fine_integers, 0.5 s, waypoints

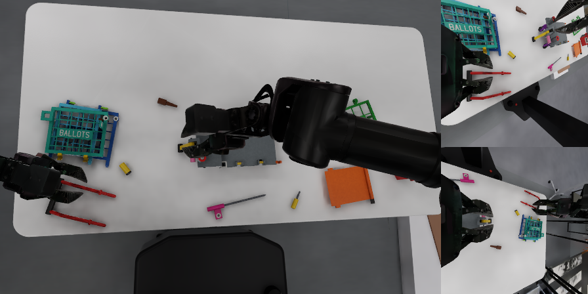R 429 142 111, -2 53 -85, 100 5 0, 24. L 333 390 28, -16 -51 -85, -96 30 0, 26. Camera 300 194 843, 15 -18 -97, -3 -98 18
42881,14211,11064,-18530,-19508,-5320,2446,33291,38973,2844,15739,-21383,4567,2643

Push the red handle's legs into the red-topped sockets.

42946,14234,11054,-18486,-19465,-5371,2490,33081,38579,2044,15731,-21369,4555,0
